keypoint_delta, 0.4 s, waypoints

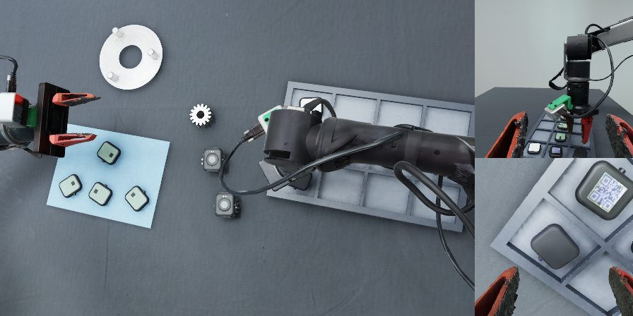R -60 776 100, -5 100 0, 88 5 47, 58. L -353 614 165, 97 -26 -3, -3 0 -100, 53. Camera 852, -21 97 15, 98 21 0

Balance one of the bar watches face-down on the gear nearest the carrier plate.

R573507534497504543525497458 L500500500500500495500500504
